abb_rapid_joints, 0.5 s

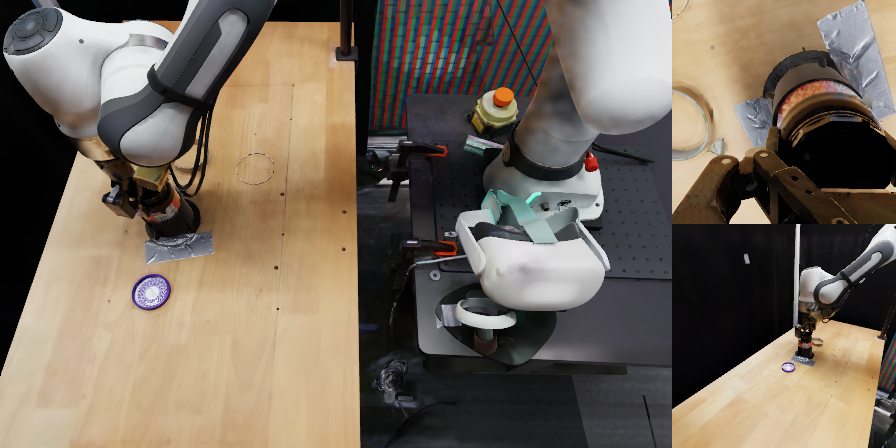R joints -5 37 16 -97 -14 133 28, 669 110 97, 1 -1 -100, 18 98 -1, 71. Camera 320 480 745, 3 -46 -89, -100 -7 0
MoveAbsJ [-4.6,37.0,16.2,-97.0,-14.2,133.0,27.7], vmax, fine, tool0;
g_MoveTo 71.0;

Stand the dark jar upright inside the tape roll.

MoveAbsJ [-5.3,35.9,16.9,-96.8,-13.1,131.6,26.9], vmax, fine, tool0;
g_MoveTo 31.3;
